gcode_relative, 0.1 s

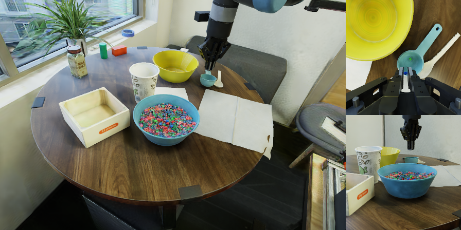R 618 -124 90, 1 0 -100, -50 -86 -1, 8. Camera 428 516 417, 32 -67 -66, -86 -51 10

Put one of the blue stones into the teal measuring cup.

G91 G1 X0.0 Y0.4 Z-1.0 A0.0 B0.0 C0.0 S0.4
